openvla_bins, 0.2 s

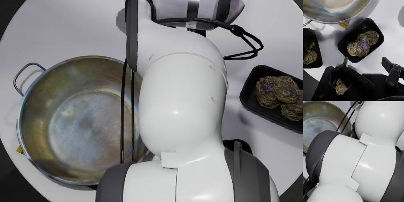R 98 -126 1106, 1 47 89, -8 -88 46, 88. Camera 1105, 0 -47 -88

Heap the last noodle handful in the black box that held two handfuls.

136 128 112 128 116 105 254
